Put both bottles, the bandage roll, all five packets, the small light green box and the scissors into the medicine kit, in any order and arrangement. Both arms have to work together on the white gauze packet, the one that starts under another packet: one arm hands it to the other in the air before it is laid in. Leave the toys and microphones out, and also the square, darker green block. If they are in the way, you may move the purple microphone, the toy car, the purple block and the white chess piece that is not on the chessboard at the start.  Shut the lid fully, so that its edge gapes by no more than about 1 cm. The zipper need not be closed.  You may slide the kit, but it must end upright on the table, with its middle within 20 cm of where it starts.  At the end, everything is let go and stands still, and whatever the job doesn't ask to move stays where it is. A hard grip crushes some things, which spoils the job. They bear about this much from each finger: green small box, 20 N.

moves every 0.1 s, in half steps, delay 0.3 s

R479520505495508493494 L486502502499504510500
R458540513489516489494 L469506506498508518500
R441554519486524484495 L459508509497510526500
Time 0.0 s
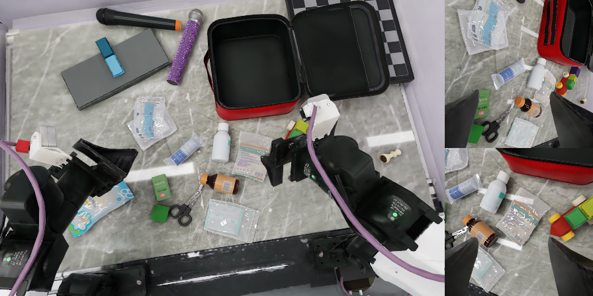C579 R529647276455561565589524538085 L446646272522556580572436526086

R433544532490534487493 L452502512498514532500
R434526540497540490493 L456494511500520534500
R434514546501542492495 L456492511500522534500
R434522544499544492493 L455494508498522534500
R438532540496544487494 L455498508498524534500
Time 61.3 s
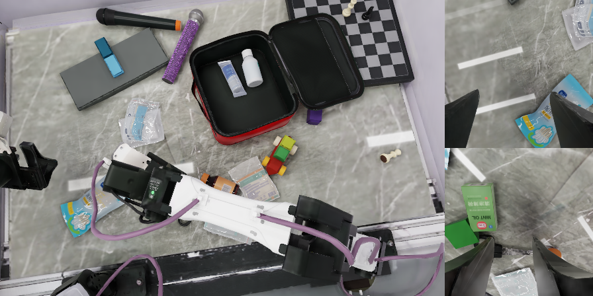C579 R463677259471593524552494585048 L397653273509572568599499488086

R432464493501498526500
R430464493501498526500
R433466491501498524500
R434464496503498525500
R437464500503500525500
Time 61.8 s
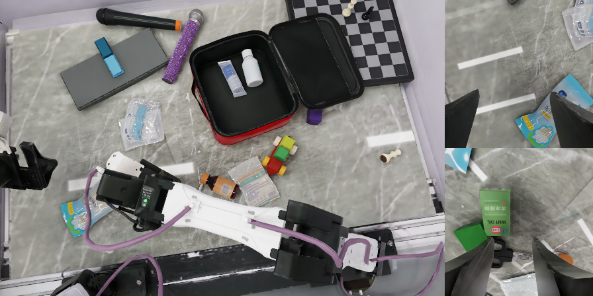C579 R460679255470593522549495587048 L397653273509572568599499488086

R443462503503500525500
R445460507503502525500
R445460507503502525500
R445460507503502525500
R449464508503502523500
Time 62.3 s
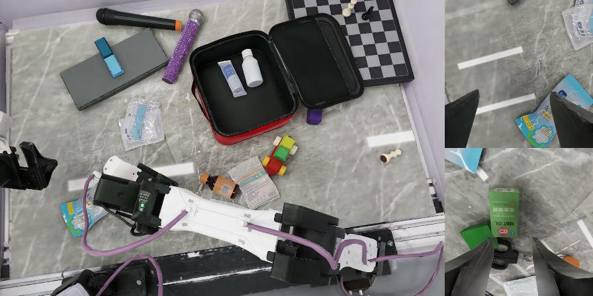C579 R458679254470593521548496588048 L397653273509572568599499488086

R459472505502500518500
R476486501501500510500
R490498499
hold
hold
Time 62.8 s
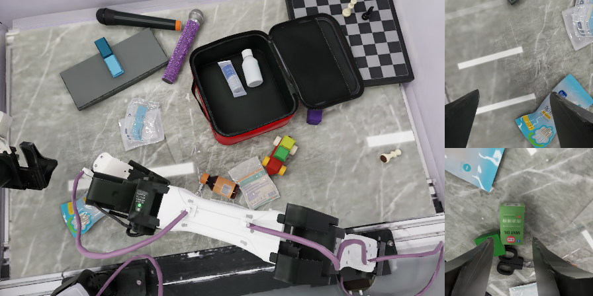C579 R452675255461589523549499587048 L397653273509572568599499488086

hold
hold
hold
hold
R499524504
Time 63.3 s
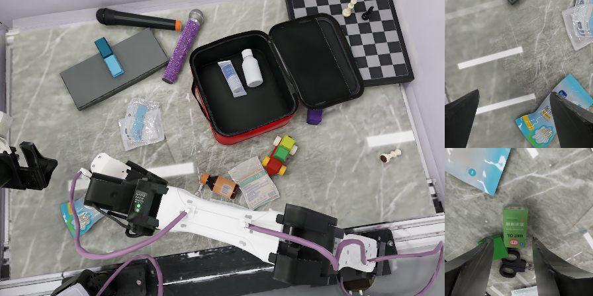C579 R451675254460589523549500587048 L397653273509572568599499488086

R495550505500502500500
R495572505
R499588504
R508580503
R508560503
R506532503
R506518503
R508514501500502500495
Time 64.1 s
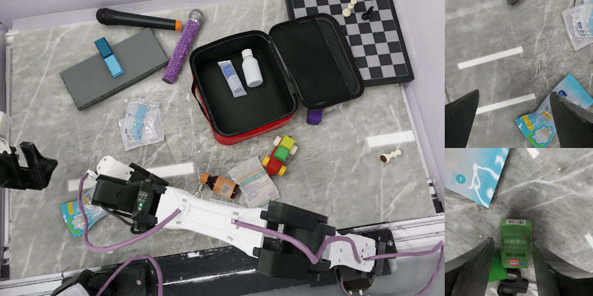C579 R450685255460589523549500587048 L397653273509572568599499488086

R512516502499504496495
R516516500499502496491
R516516502499502496491
R516516500499502496491
R510508499501502496491
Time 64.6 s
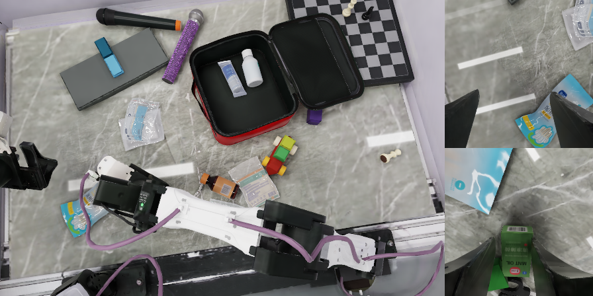C579 R449687255458588523550501587043 L397653273509572568599499488086

R502500500500500500491
R500498500500500500491
R502498502500500500495
R500498500500500500495
R500484500500500500495
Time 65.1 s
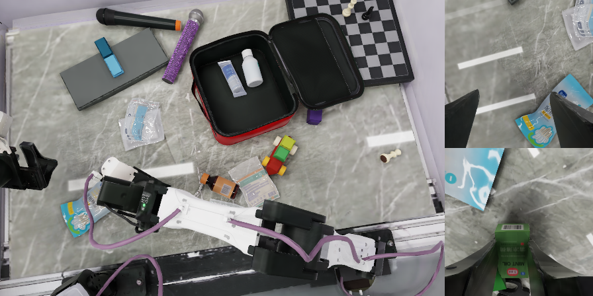C579 R450689255460589523550500587034 L397653273509572568599499488086

R500470500500500500506
R500448500
R500424500
R498394500
R494368501
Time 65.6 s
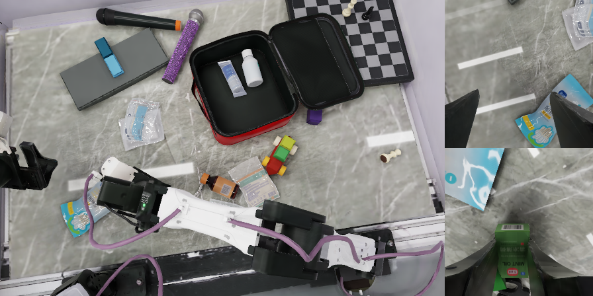C579 R451689254461589523550500587034 L397653273509572568599499488086

R496386501
R502410500
R508438499
R506450499
R500450500
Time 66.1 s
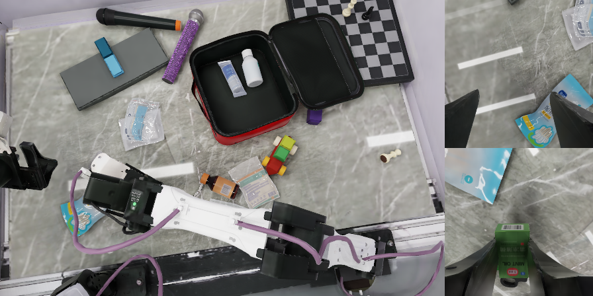C579 R450678255462590522550500587034 L397653273509572568599499488086

R496450501503500506500
R494450501503500508500
R492456503503500508500
R494474503503500506500
R498494502
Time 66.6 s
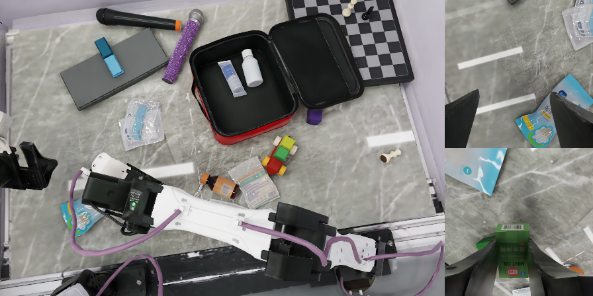C579 R451676254463591522550499587034 L397653273509572568599499488086

R502512502
R502516502
R502516502
R502516500
R502516502
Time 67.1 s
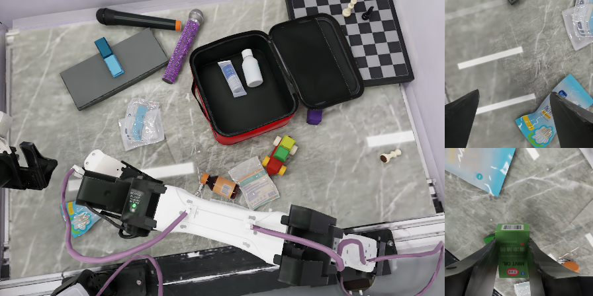C579 R450669255459588523550501587034 L397653273509572568599499488086

R502516502
R502516502
R502514500
R502514500
R502514500
R500512500
R500510500
R500508500
R500508500
R500508498
R500506498
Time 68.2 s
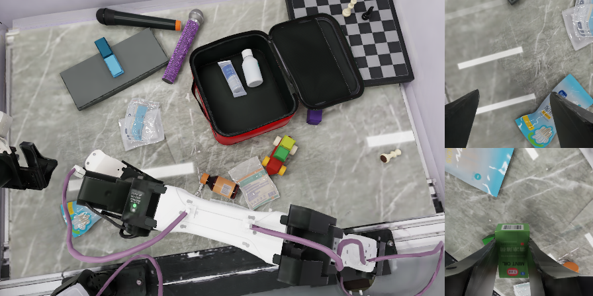C579 R450670255459588523550500586034 L397653273509572568599499488086

hold
hold
hold
hold
R522486519500506498500
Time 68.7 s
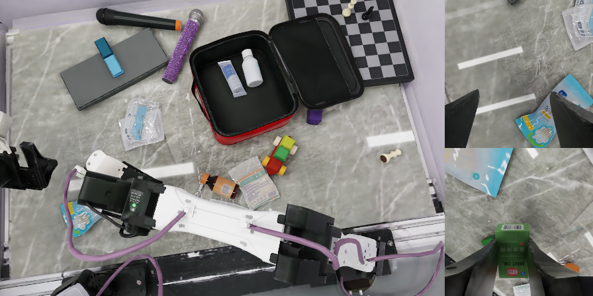C579 R450671255460589523550500586034 L397653273509572568599499488086

R544474538500512498500
R564464551502516496500
R558456550502516498500
R556428554505518505500
R556416552507518507500
R568418551505518505500
R557432542504516502500
R563436546504518501500
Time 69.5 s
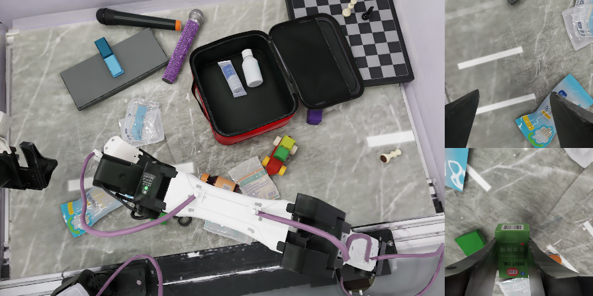C579 R459672263467591526557497582034 L397653273509572568599499488086

R567440547504518499500
R578440548502520498500
R567442541502516500500
R569438543504518501500
R571440543504518499500
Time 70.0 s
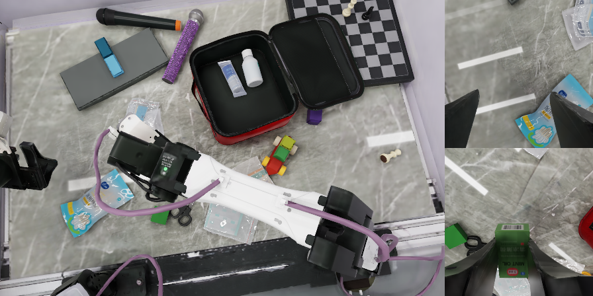C579 R468665271470590531564495577034 L397653273509572568599499488086

R579442546504518499500
R568450537504516499500
R573452542504516499500
R573454542504516499500
R582454549504518497500
